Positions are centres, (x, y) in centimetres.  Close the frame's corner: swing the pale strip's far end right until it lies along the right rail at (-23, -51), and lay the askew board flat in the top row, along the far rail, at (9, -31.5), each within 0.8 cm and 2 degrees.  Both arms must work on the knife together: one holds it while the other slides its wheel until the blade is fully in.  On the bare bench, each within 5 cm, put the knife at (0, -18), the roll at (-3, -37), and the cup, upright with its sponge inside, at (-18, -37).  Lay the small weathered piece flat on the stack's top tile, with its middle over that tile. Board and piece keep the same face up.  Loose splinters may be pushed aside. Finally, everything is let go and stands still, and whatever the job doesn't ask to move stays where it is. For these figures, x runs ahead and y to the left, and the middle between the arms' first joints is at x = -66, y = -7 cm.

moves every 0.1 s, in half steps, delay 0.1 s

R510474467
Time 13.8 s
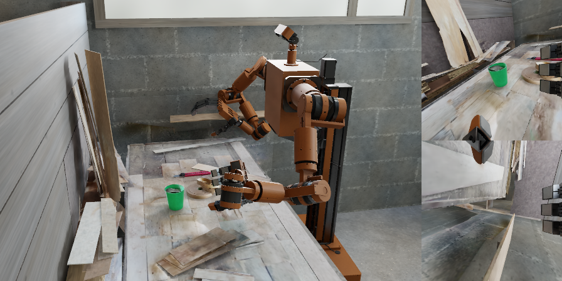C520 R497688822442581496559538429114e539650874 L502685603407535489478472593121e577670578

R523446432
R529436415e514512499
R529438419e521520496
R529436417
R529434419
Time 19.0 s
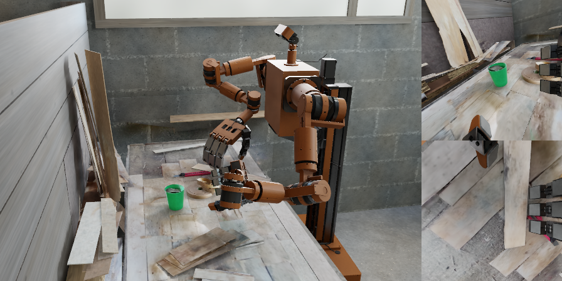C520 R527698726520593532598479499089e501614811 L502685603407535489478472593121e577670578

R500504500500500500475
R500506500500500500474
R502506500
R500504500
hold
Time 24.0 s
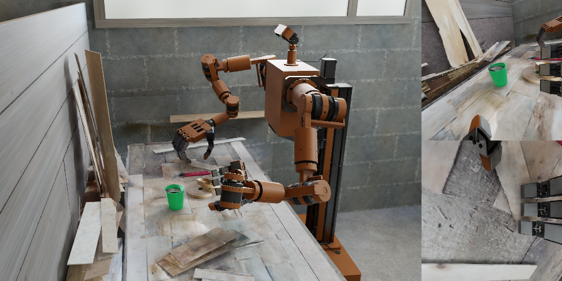C520 R485705749528593522591481464063e501611836 L502685603407535489478472593121e577670578

hold
hold
hold
R471506507500504498500e501494506
R405508526500516498500e502486518
R359506543500526500500e503482524
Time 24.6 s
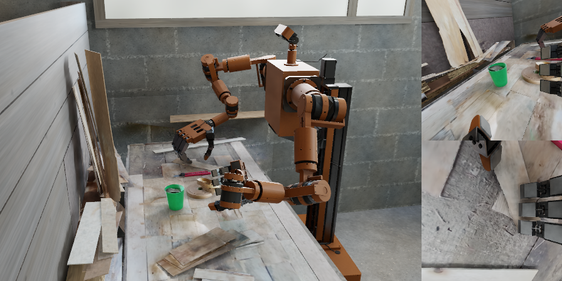C520 R482705748531593520590478463062e501611836 L502685603407535489478472593121e577670578

R376502547502524502500e504486521
R449500523502510500500e501494508
R491500505
hold
hold
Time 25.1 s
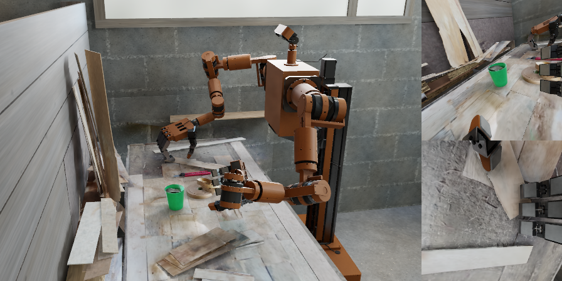C520 R463705755532593516585479451063e502608839 L502685603407535489478472593121e577670578

hold
R469506509500506500500e500502500
R403508528500518500500e500502498
R356506545502526500500e498500496
R381502544502522500500e498500496
R454500517500508500500e500500498
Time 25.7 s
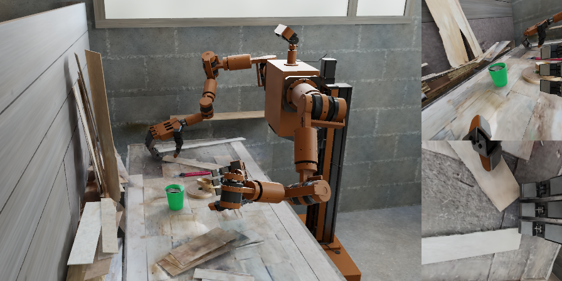C520 R442706761534593512578479441063e501609839 L502685603407535489478472593121e577670578

R494502503
hold
hold
hold
R510472497
R521442494
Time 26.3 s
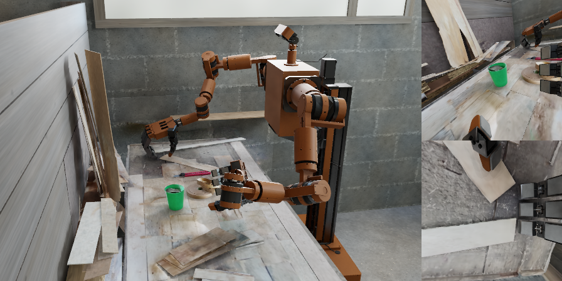C520 R439706763535593512576480439063e502608839 L502685603407535489478472593121e577670578

R512460497
R502488498
hold
hold
hold
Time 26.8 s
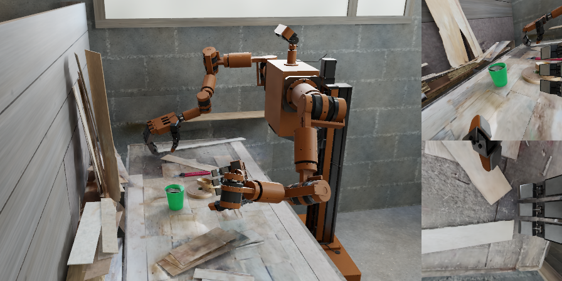C520 R442699761535593511577479440063e501603839 L502685603407535489478472593121e577670578

R519502496500496500500e500496500
R566506483500486500500e499488494
R615508476502476502500e497478486
R641508483502472502500e496472481
R632504492500476500500e498474484
R591502499500482498500e499482490
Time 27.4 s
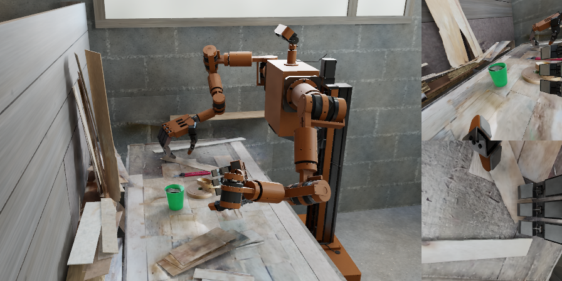C520 R467702758533593518586479453063e501599838 L502685603407535489478472593121e577670578

R536500502500492498500e500490498
R506498503
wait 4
R498502500
R500504500
R500504500
R500506498
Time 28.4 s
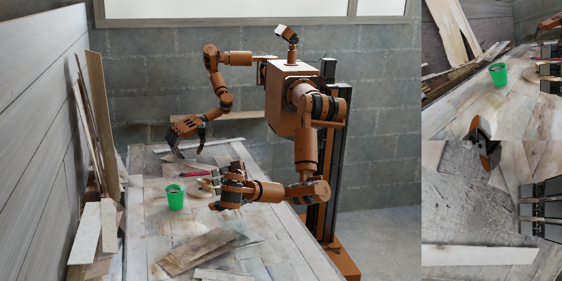C520 R475702758532593519588478458063e501597836 L502685603407535489478472593121e577670578

R500506500
R500506500
R500504500
R500504500
R500506500
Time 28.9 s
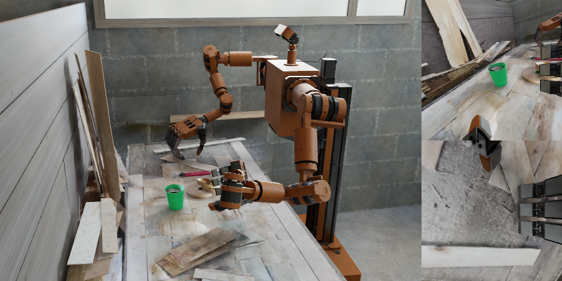C520 R475703758532593519588478458063e501598836 L502685603407535489478472593121e577670578

R500506500e497498488
R500506500e497496488
R500500500
R500500500
hold
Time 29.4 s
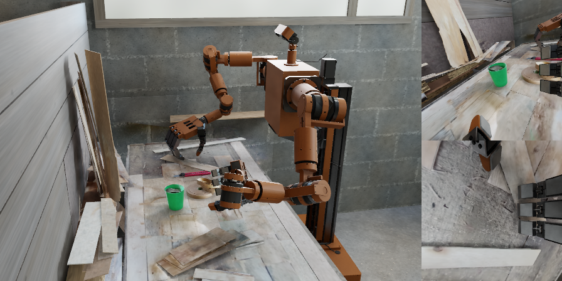C520 R475704758532593519588479458063e500598835 L502685603407535489478472593121e577670578

hold
R500504500e500504500
R500508500e500510498
R500510500e498510498
R500506500e500506498
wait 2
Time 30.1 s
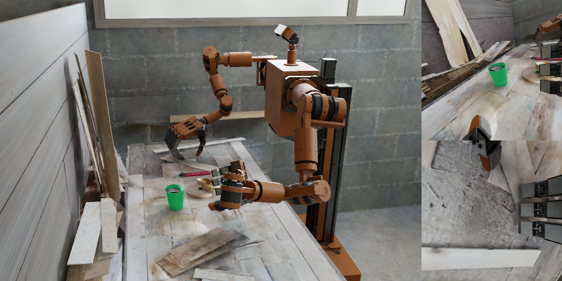C520 R474705758531593519588479458063e500599834 L502685603407535489478472593121e577670578

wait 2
R468504501500506500500e500502498
R407506504500518500500e499502494
R395502507500520500500e499500494
R445500504500510500500e500500496
R490500501
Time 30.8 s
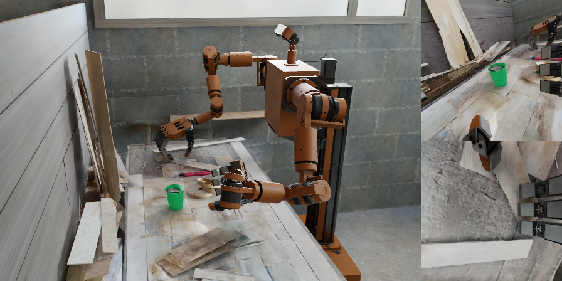C520 R459705758533593515584479449063e500599833 L502685603407535489478472593121e577670578

hold
hold
hold
R480502500500504500500e500504496
R435504503500512500500e499506488
R405504506500518500500e498508482
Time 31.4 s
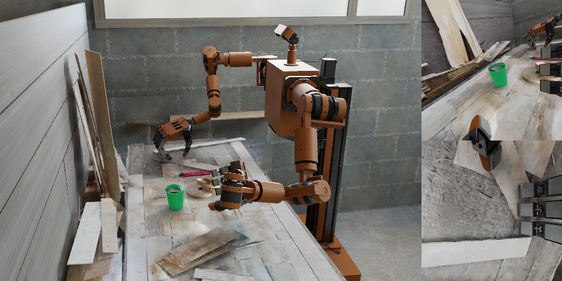C520 R455705758534593514582478447063e500599833 L502685603407535489478472593121e577670578

R421500506500514500500e497508486
R470500501e499504494
R494500499
hold
hold
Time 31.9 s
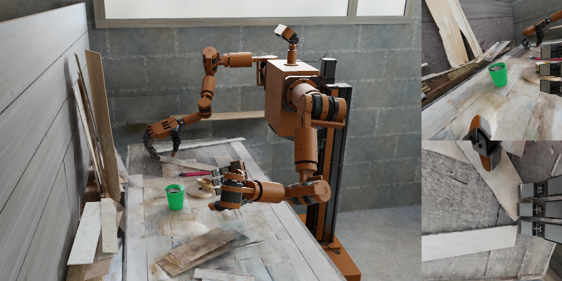C520 R442705760534593512578479441063e500600830 L502685603407535489478472593121e577670578

hold
R484500496500504500500e499504492
R455498491500510500500e498508478
R451498489500510500500e499508476
R475500493e499506488
R494500497
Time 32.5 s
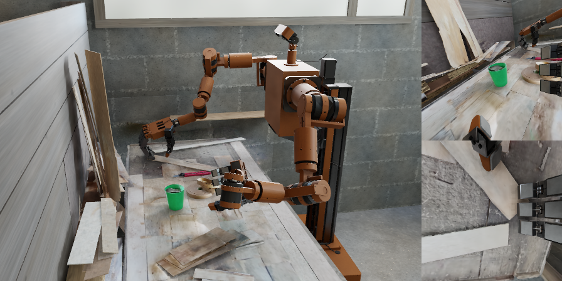C520 R435705759535593510574479437063e500601827 L502685603407535489478472593121e577670578

hold
hold
hold
R528482501500496500500
R554462502500492500500
R544472503500494500500
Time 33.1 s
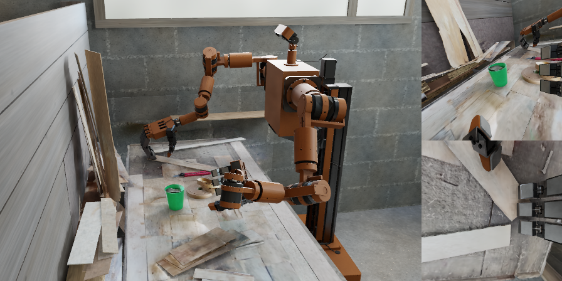C520 R440703758535593512576479439063e500600828 L502685603407535489478472593121e577670578

R530492501500494500500
R526498501500494500500
R526500501500494500500
R526500501500494500500
R526498503
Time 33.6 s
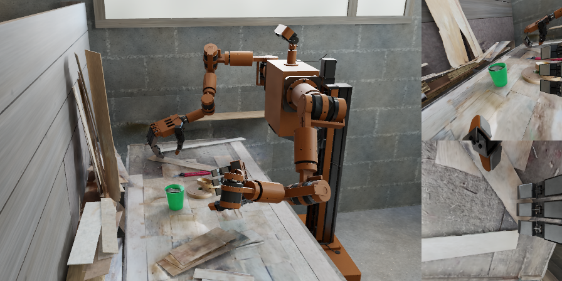C520 R449701757535593513579478443063e500596831 L502685603407535489478472593121e577670578

R518498500500496502500
R516502500
R522506500500496500500
R526508501500494500500
R526508501500494500500
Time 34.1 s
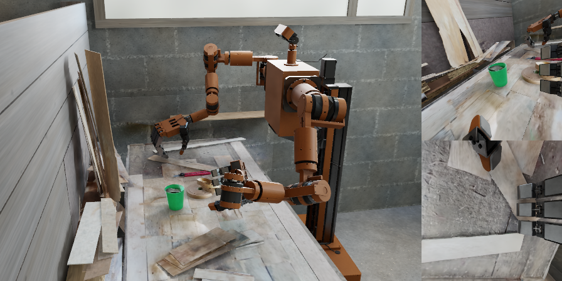C520 R454701757534593514581478446063e500596832 L502685603407535489478472593121e577670578

R516504500
R504510500
R500518502
R489512505
R477504510500502500500
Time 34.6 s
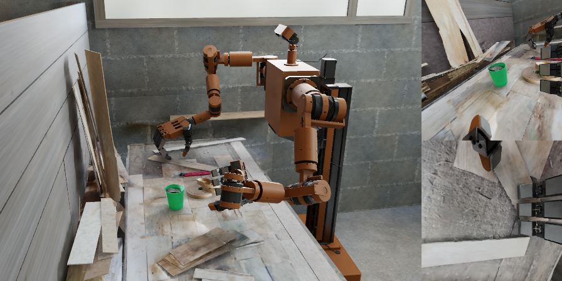C520 R457704757534593514583478448063e500598833 L502685603407535489478472593121e577670578

R473500511500504500500
R474500513502506500500
R472500513
R475502511500504500500
R475502511500504500500
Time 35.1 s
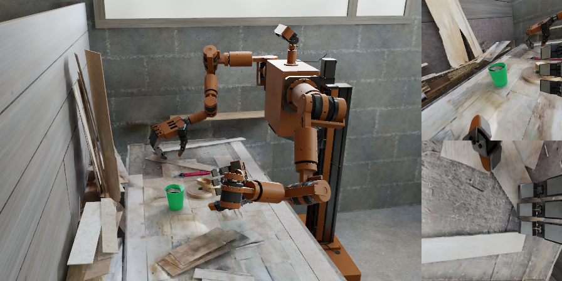C520 R451704760534593513581478445063e500598833 L502685603407535489478472593121e577670578

R472500513500506502500
R474500513
R475500511502504500500
R472500513502506500500
R474500513
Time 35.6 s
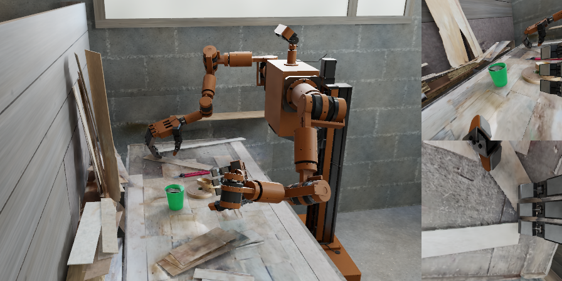C520 R443705763535593512578478441063e500599834 L502685603407535489478472593121e577670578

R475500511500504500500
R477500510
R475500511500504500500
R475500511500506500500
R475500511
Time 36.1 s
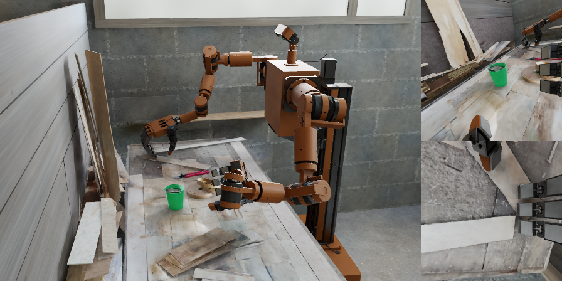C520 R437705766535593510576478439063e500599834 L502685603407535489478472593121e577670578

R475500511500504500500
R475500511
R475502511500504500500
R475502511502506500500
R475500511
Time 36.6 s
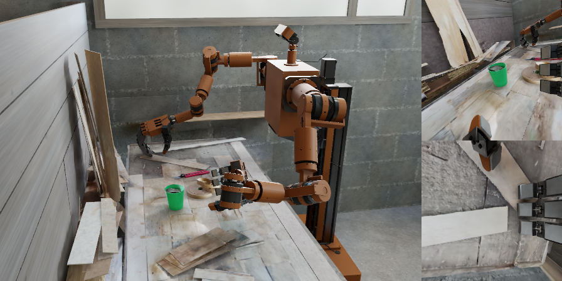C520 R430705769536593509573478435063e500600834 L502685603407535489478472593121e577670578

R474500513500504500500
R475500511500506500500
R473500511
R475500511500504500500
R479500510
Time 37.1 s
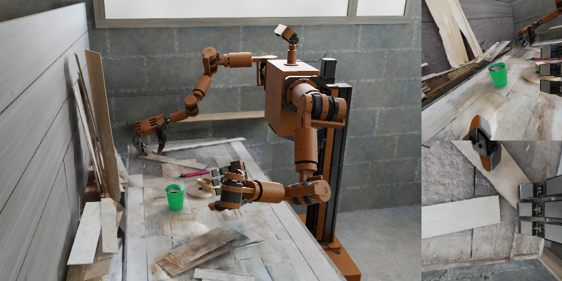C520 R423705773536593507570478432063e500601833 L502685603407535489478472593121e577670578

R481500508500504500500
R483502508
R491466505
R498430502
R496448500
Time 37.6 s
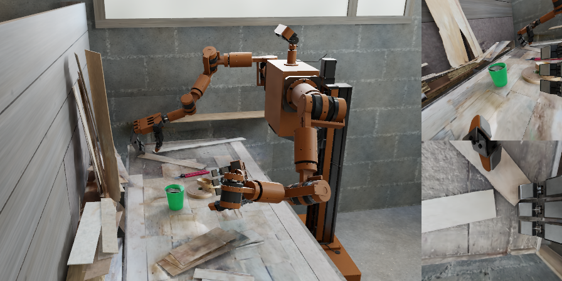C520 R420701774537593508569478431063e500599833 L502685603407535489478472593121e577670578

R496484502
R500500502
hold
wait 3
R497502470498500502500e498514484
R493508397493498507500e492550447
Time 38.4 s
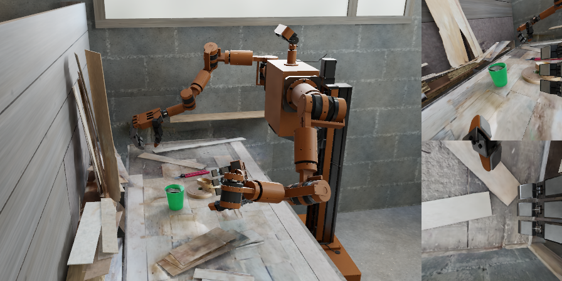C520 R419697774536593507569478430063e501597832 L502685603407535489478472593121e577670578

R500518329489498509500e493588409
R519526303483500504500e505604392
R532532332484504500500e517596397
R529528396490506497500e517566429
R519514458e509526471
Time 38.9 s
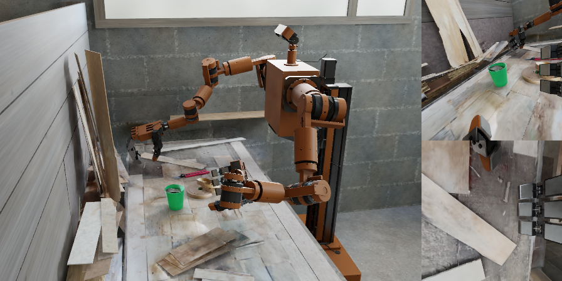C520 R423702733533594496569473433063e501615812 L502685603407535489478472593121e577670578

R505504492
hold
hold
hold
R498508500e502506496
R498522502e505516492
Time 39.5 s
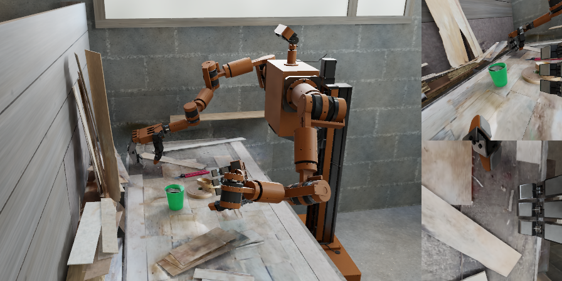C520 R424704731534594495568472432063e502619809 L502685603407535489478472593121e577670578

R500526500e505518492
R500516498e503510494
R500504498
hold
hold
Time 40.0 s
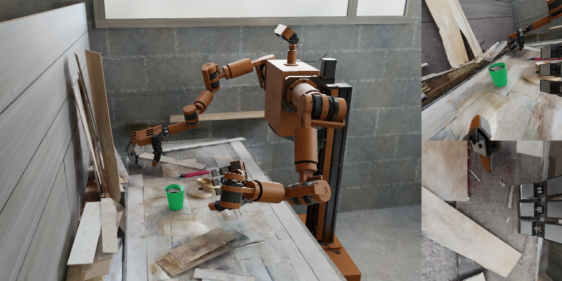C520 R422706732532594496568474431063e503621809 L502685603407535489478472593121e577670578

hold
R514500503500490500500
R523500508500482500500
R517500506500486500500
R515500510500486500500
R523502510500480500500
R515500510500486500500
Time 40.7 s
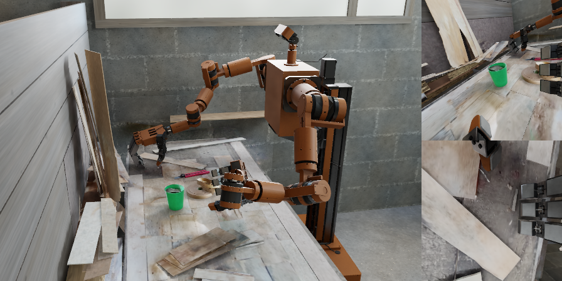C520 R427706733533595500577473442063e501618816 L502685603407535489478472593121e577670578

R517500510500486500500
R523500510500482500500
R515500510500486500500
R515500510500486500500
R523502512500480500500
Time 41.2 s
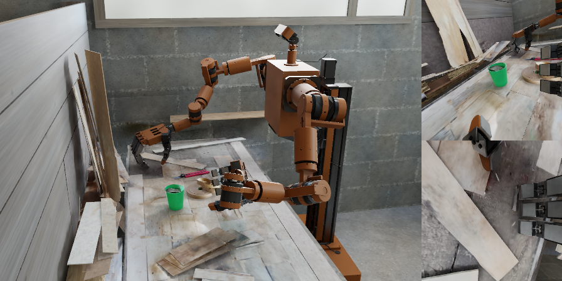C520 R432706735532595504584473453063e501616825 L502685603407535489478472593121e577670578

R515502510500484500500
R515500512500484500500
R521500514500478500500
R513500511502484500500
R515502514502484500500
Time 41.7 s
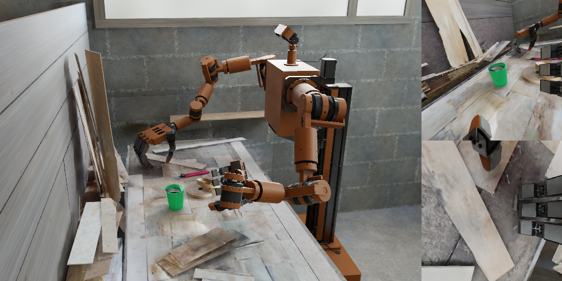C520 R436706738531595509591473468063e501615833 L502685603407535489478472593121e577670578

R520500516500478500500
R515500512500484500500
R517502514500484500500
R521502514500478500500
R515502514502484500500
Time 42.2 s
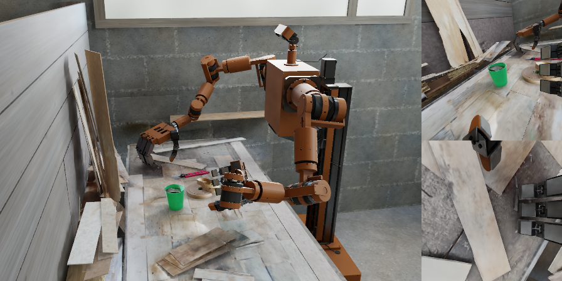C520 R441706741529595514595473484063e503615841 L502685603407535489478472593121e577670578

R512498515502494500500
R518492518500496500500
R518490520
R516490520500498500500
R516490520500496500500
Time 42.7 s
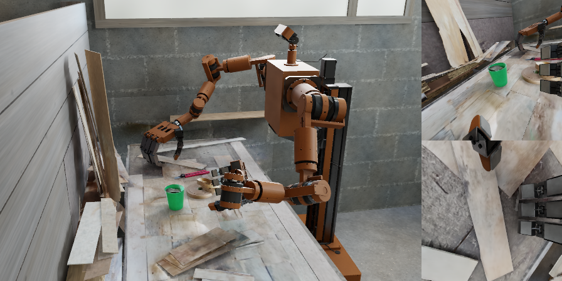C520 R446705745528594517596473490063e505615847 L502685603407535489478472593121e577670578

R514492516
R505508507
R502522502
R499516490
R496506477
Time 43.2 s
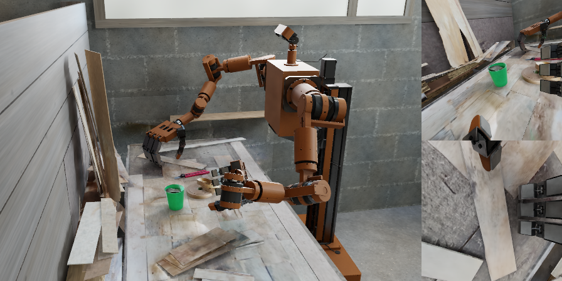C520 R448706747528595516596473491063e506616850 L502685603407535489478472593121e577670578

R495502485
R498500482
R497502476
R500500484
R500500482
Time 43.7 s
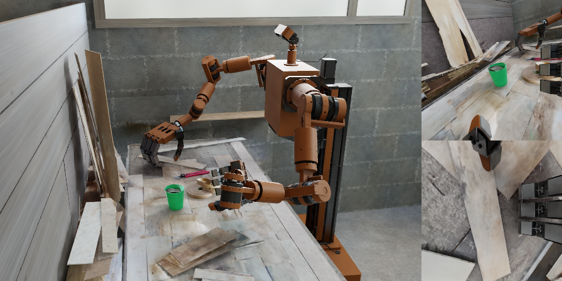C520 R446706743527595517596474491063e504616846 L502685603407535489478472593121e577670578

R496502477
R500502482
R498500482
R497500476
R498500484
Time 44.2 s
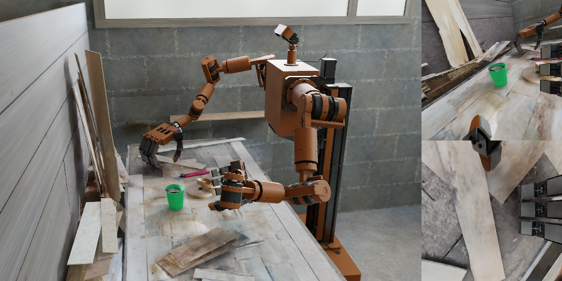C520 R445706738527595517596474491063e503616842 L502685603407535489478472593121e577670578

R498502484
R497502476
R498500484
R500500482
R497500476
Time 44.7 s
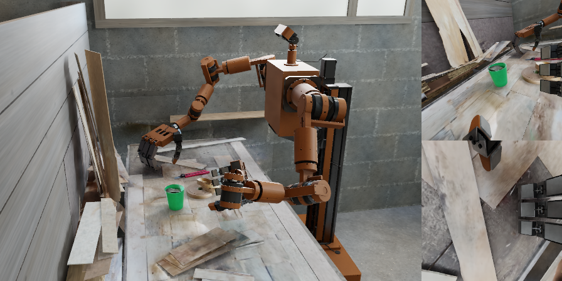C520 R444706733527595517596474491063e502617837 L502685603407535489478472593121e577670578

R498500484
R500500482
R497500476
R498502482
R498502482
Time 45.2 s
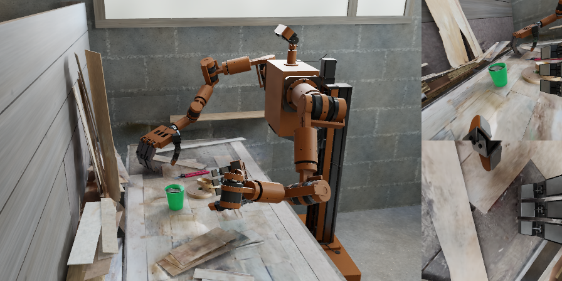C520 R443706728527595517596474491063e501617832 L502685603407535489478472593121e577670578

R497500476
R500500482
R500500482
R497500476
R498502484
